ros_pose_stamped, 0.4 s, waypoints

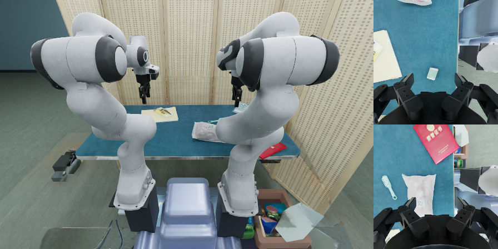R 333 -258 301, 1 0 -100, -100 2 -1, 85. L 333 247 308, 1 -1 -100, -100 -2 -1, 85. Camera -593 -40 728, 85 5 -53, 6 -100 0
right_pose: {position: {x: 0.3334, y: -0.2584, z: 0.3015}, orientation: {x: -0.701, y: 0.713, z: -0.004, w: 0.001}}
right_gripper: {position: 0.0849}
left_pose: {position: {x: 0.3325, y: 0.2466, z: 0.3083}, orientation: {x: 0.713, y: -0.702, z: 0.007, w: 0.000}}
left_gripper: {position: 0.0849}

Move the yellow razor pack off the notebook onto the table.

left_pose: {position: {x: 0.3624, y: 0.2449, z: 0.2940}, orientation: {x: 0.695, y: -0.719, z: 0.007, w: 0.001}}
left_gripper: {position: 0.0422}
